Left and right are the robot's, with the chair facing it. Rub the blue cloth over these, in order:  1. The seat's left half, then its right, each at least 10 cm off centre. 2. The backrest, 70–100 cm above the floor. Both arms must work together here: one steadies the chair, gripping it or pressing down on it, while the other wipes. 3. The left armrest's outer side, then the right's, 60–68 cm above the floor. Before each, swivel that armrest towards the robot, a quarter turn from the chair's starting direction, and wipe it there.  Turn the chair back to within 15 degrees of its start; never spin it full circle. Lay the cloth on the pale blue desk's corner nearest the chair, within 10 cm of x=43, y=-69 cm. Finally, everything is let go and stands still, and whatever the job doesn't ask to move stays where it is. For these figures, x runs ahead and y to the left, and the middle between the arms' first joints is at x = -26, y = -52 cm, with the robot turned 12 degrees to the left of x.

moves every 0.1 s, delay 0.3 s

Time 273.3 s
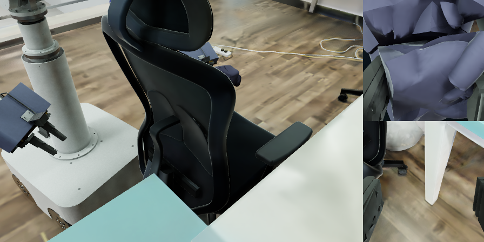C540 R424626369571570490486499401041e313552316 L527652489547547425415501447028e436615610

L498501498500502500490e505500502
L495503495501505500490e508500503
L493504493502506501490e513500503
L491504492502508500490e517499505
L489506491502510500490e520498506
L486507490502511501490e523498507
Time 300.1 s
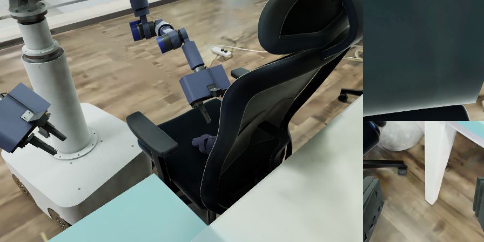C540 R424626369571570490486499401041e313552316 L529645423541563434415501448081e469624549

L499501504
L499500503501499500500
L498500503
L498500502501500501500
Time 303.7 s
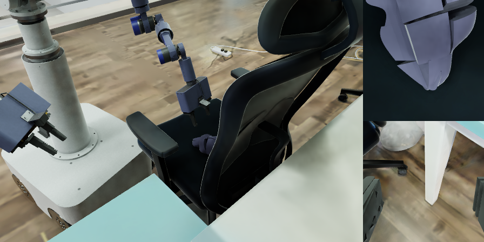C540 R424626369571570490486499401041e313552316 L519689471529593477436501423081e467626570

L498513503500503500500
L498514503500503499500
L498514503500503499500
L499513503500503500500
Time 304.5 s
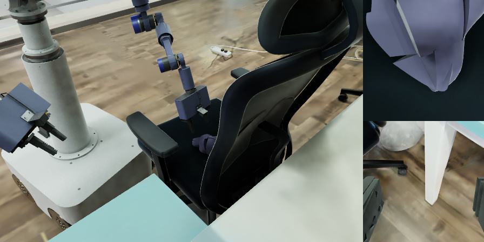C540 R424626369571570490486499401041e313552316 L518700473527593475430501428081e467625574

L503512497
L503512497
L502511497
L502509498
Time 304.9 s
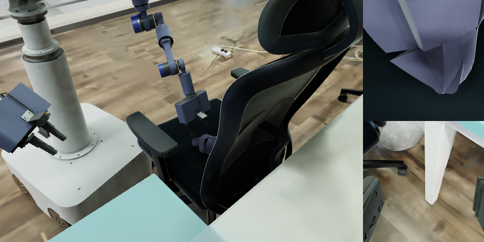C540 R424626369571570490486499401041e313552316 L518707474527593474429501430081e467625574

L502508498
L502508498
L502507498
L502506498
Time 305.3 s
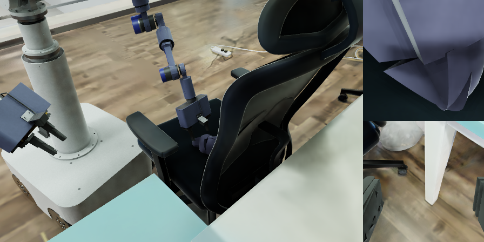C540 R424626369571570490486499401041e313552316 L519711473527593474429501430081e467625572

L501505498
L501505498
L501505499
L501504499
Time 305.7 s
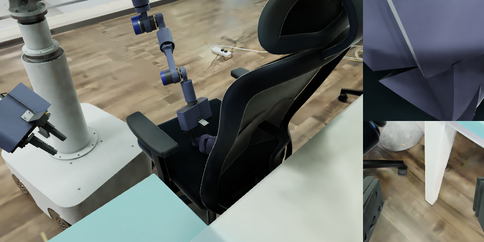C540 R424626369571570490486499401041e313552316 L519714472527593474429501430081e468625571

L501503499
L501503499
L501503499
L500503499
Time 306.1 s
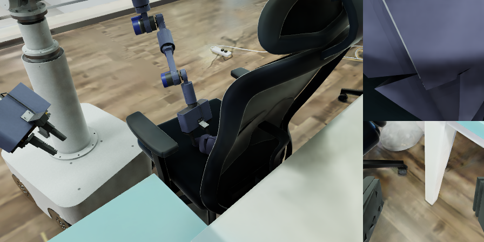C540 R424626369571570490486499401041e313552316 L520716472527593474429501430081e468625570

L500503499
L501503499
L501503499
L501503499
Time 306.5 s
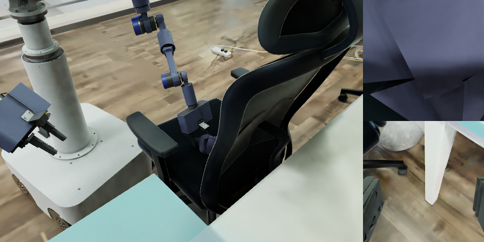C540 R424626369571570490486499401041e313552316 L520717471527593474429501430081e468625569

L501503499
L501503499
L501503499
L500502499
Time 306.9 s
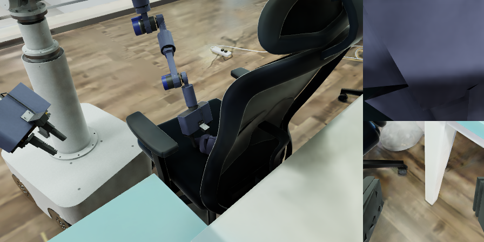C540 R424626369571570490486499401041e313552316 L521718471527593474429501430081e468625568

hold
hold
hold
hold
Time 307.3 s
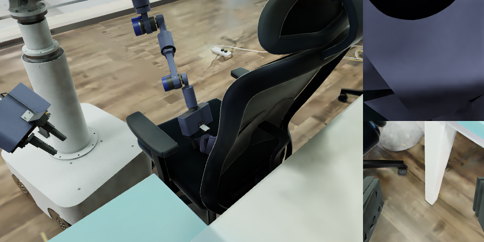C540 R424626369571570490486499401041e313552316 L521720471527593474429501430081e468625567

L500500500500500500491
L500500500500500500491
hold
hold
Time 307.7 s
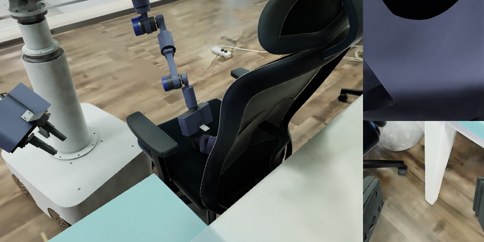C540 R424626369571570490486499401041e313552316 L521720471527593474429501430080e468625567

hold
hold
L499500499500500500491
L498500498500500500491
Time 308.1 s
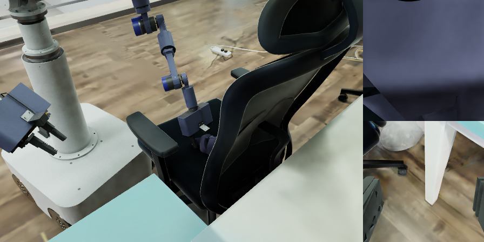C540 R424626369571570490486499401041e313552316 L521719471527593474429501430075e468625567

L498500498500500500495
L498500498500500500490
L498500498500500500490
L498500498501500500495
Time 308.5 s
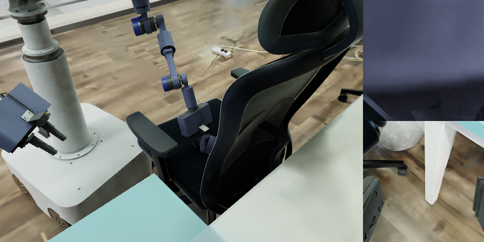C540 R424626369571570490486499401041e313552316 L520720470527593474429501430068e468625567

L498500498500500500491
L497500497500500500491
L497500498500500500495
L499499498
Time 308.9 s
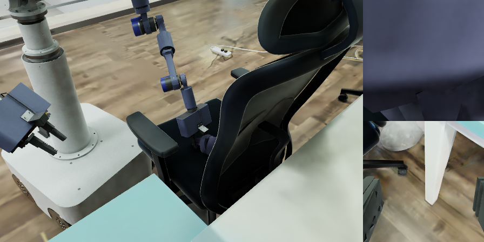C540 R424626369571570490486499401041e313552316 L519719469527593474429501430058e468625566

hold
L500500499500500500494
L501501498500500500494
L500500498500500500493
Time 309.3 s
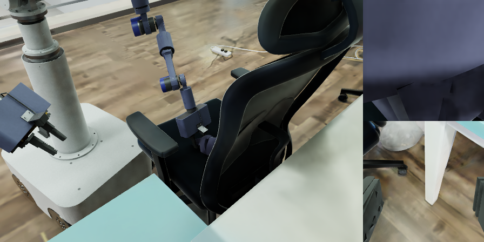C540 R424626369571570490486499401041e313552316 L519719468527593474429501430052e468625565

L500500498500500500494
L500500498500500500491
L501500499500500500493
L501500499500500500489
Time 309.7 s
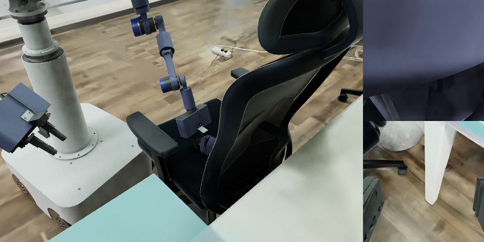C540 R424626369571570490486499401041e313552316 L519720468527593474429501430045e468625565

L501500499500500500491
L501500499500500500483
L500500499500500500483
L499500500500500500484
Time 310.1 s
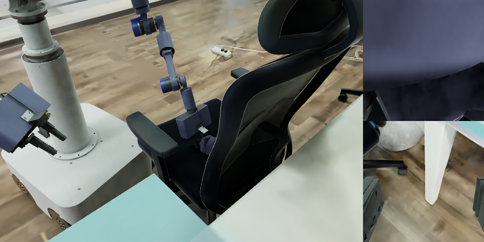C540 R424626369571570490486499401041e313552316 L519720468527593474429501430040e468625564

hold
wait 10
L499490501
L498480502
L496464502497504497490
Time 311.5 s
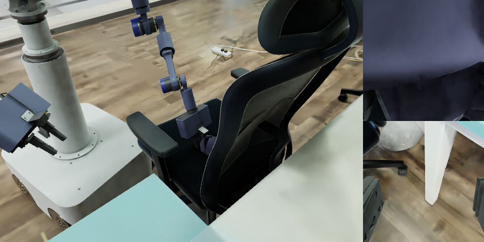C540 R424626369571570490486499401041e313552316 L519720467527593474429501430039e468625565

L495449501493508494490
L494447503492509494490
L494448504493509494490
L494448499492510494490
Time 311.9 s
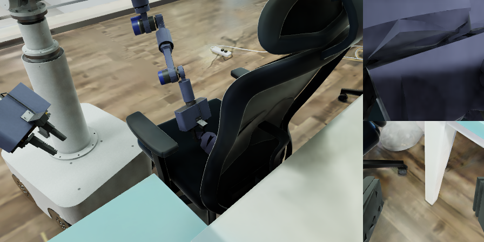C540 R424626369571570490486499401041e313552316 L518704467529590467425500434039e467625572

L493448494491512495490
L493447493491512495490
L494447494491511495490
L493447493491512495490
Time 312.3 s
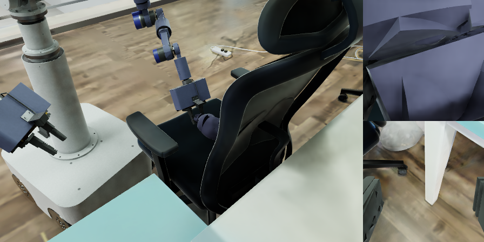C540 R424626369571570490486499401041e313552316 L515683466531583454416500445039e468623584

L494446493491512495490
L489449486492511497490
L484454479493510498490
L482454476494510499490
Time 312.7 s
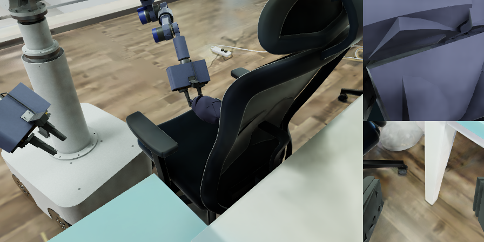C540 R424626369571570490486499401041e313552316 L512660463527573438408501461039e473620592

L482454477494510499490
L483452476494511498490
L482453476494511498490
L491473486496506499490
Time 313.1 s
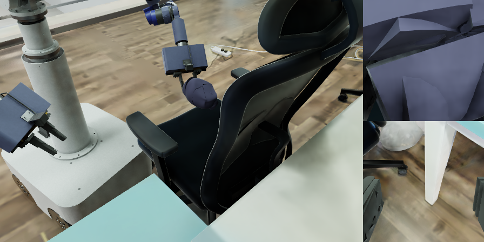C540 R424626369571570490486499401041e313552316 L505639454518566427403500477039e481618591

L499494497
hold
hold
hold
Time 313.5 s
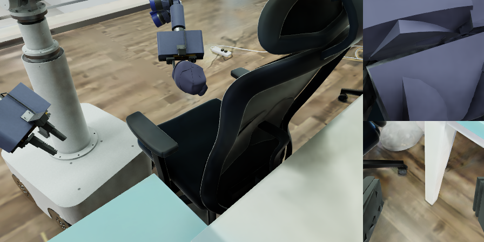C540 R424626369571570490486499401041e313552316 L499624447510560420401501488039e488617584

L498501496e500501496
L494504484500501502490e503501486
L488508469500503504490e507501473
L481509455499505505490e511500461
L476510444499507505490e513497451
L472509436500508505490e514493442
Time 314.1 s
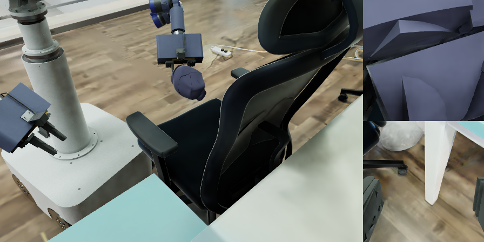C540 R424626369571570490486499401041e313552316 L497627440506561421400498491039e490617577

L469507431501508504490e515487434
L468503429501508503490e514480431
L469501429501507501490e512474430
L473498431501506500490e509468430
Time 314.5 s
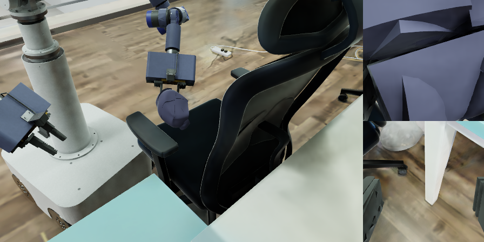C540 R424626369571570490486499401041e313552316 L487632417495561421400491500039e495615558

L479495435501505498490e506462433
L485491439501503496490e502459437
L490487445501502495490e498458443
L496484451500501495490e495459451
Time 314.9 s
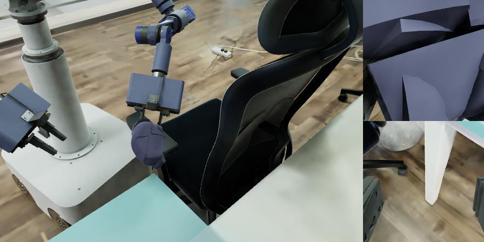C540 R424626369571570490486499401041e313552316 L475634388486563424401489510038e499603529

L501483458499500495490e493463461
L503483467499499495490e492469469
L503486476499499496490e493477478
L502491486e496487488
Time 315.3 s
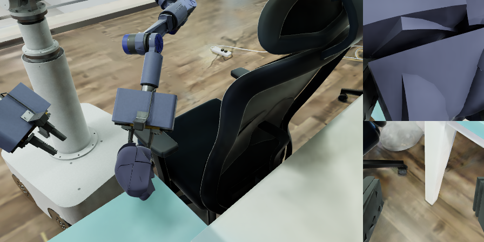C540 R424626369571570490486499401041e313552316 L472629365489565425401496512038e499587507

L501496495e499495496
hold
hold
hold
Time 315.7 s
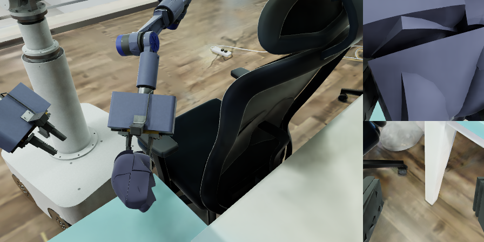C540 R424626369571570490486499401041e313552316 L473624357492565424401500511038e497578498

hold
L500505499
L500511497
L499514497
L499514497
L500513496
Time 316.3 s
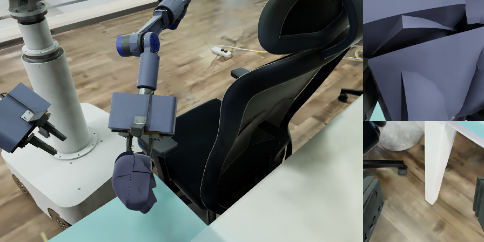C540 R424626369571570490486499401041e313552316 L474625356492564424401501510037e496578498

L500513497
L499512497
L500511497
L500509498
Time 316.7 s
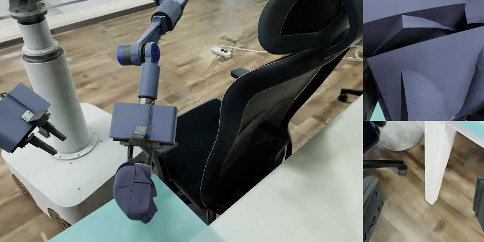C540 R424626369571570490486499401041e313552316 L474631354492564424401501511037e493579497

L499508498
L499508498
L499507498
L500507498
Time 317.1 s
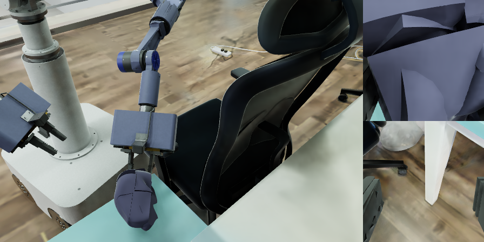C540 R424626369571570490486499401041e313552316 L474636353492564424401501511037e490580496

L500506498
L499505498
L499504499
L500504499
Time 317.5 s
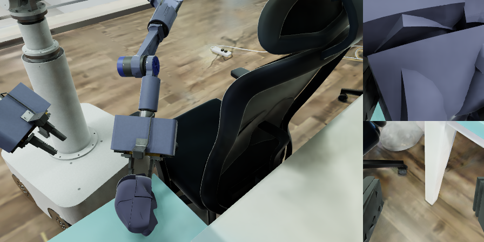C540 R424626369571570490486499401041e313552316 L474639352492564424401501511037e488581494

L500504499
L499504499
L500504499
L500503499
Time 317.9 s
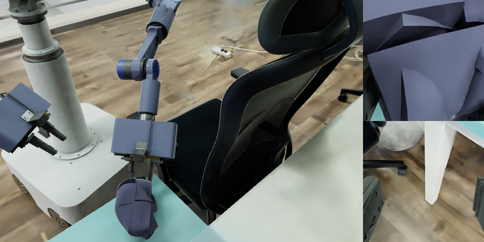C540 R424626369571570490486499401041e313552316 L474641352492564424401501511037e487581494

L499503499
L499502499
L500502500
L500503500
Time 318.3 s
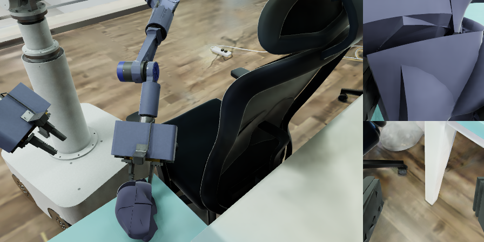C540 R424626369571570490486499401041e313552316 L474642351492564424401501511037e485581493

L500504500e502496498
L500504500e502496498
L500503500
L500502500
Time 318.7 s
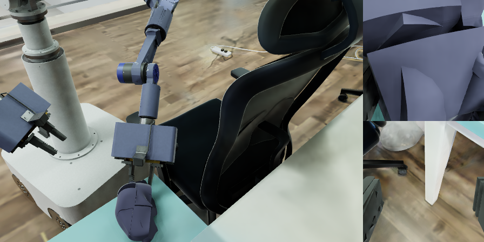C540 R424626369571570490486499401041e313552316 L472644351492565424401500511037e484581493

hold
hold
hold
hold
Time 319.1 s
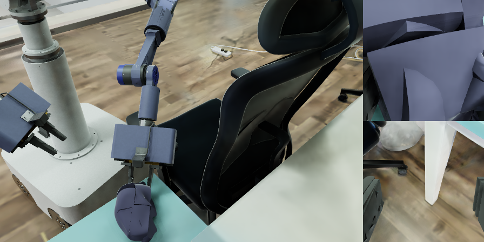C540 R424626369571570490486499401041e313552316 L473644351492564424401500511036e484580492

R500500500500500500540 L500502500500500499515
R500500500500500500540 L500503500500500499515
R500500500500500500527 L500501500500500500539
R500500499500500500510 L500500500500500500532
L500500500500500500519
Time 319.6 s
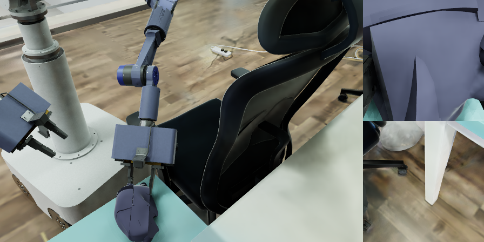C540 R424626369571570490486499401072e313552316 L474645351493564424401502511050e484580492

hold
hold
hold
hold
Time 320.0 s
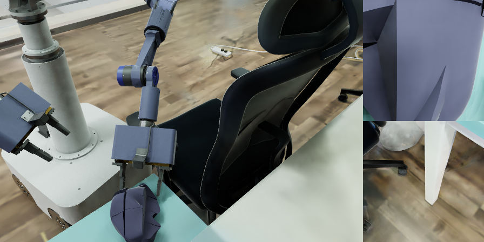C540 R424626369570570490486499401081e313552316 L474645351493564424401501511082e484580492

L500495504
L501490507
L503489508
L502489508
L501489508
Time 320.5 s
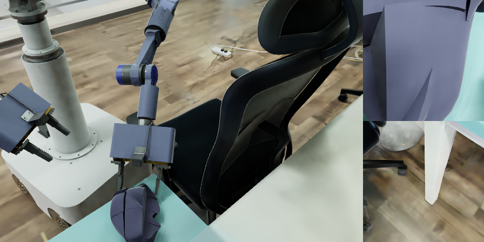C540 R424626369570570490486499401081e313552316 L473643353492564424401501511082e487581494

L502489508
L502494505
L502494505
Re503495498 L501490507
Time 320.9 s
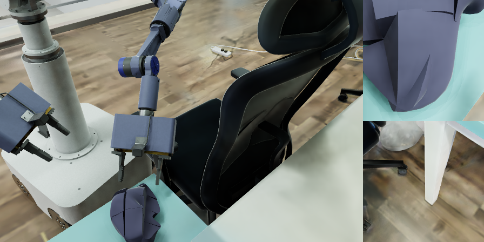C540 R424626369570570490486499401081e313552316 L473638356492564424401501511082e492581498

Re504495498 L502489508
L502489508
L502489508
L502489508
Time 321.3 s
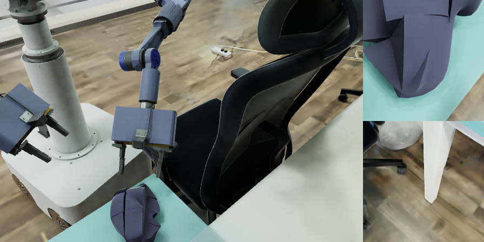C540 R423626368570571489486499401081e313551316 L473635358492564424401501511082e496582500

L502489508
L502490508
L501494505
L501494504
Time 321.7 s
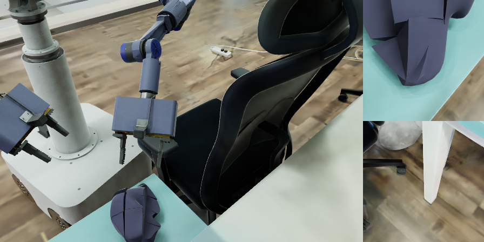C540 R423626368570571489486499401081e313550316 L474630362492564424401501511082e500582503

L501493505
L501493505
L501493505
Re504495498 L501494505
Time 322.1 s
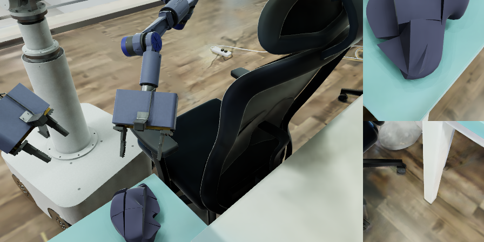C540 R423626368570571489486499401081e314550316 L474627365492564424401501511082e503581505

Re504494498 L501495504
L501495503
L501495503
L501496503
